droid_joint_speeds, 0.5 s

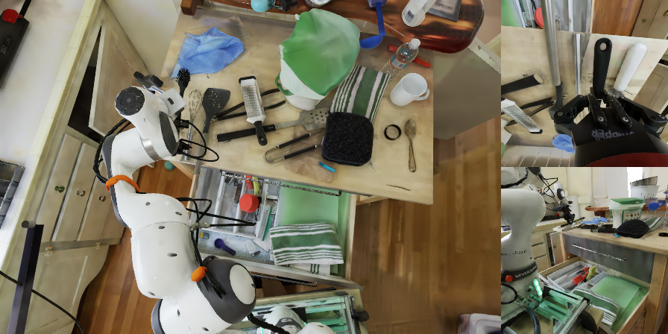R joints 52 50 -39 -73 24 125 27, 722 318 41, 22 -5 -98, 21 98 0, 23. Camera 342 88 914, 23 -2 -97, -9 -100 0

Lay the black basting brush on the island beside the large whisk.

[-0.01, 0.02, 0.02, -0.02, 0.01, 0.04, -0.01, 1.00]
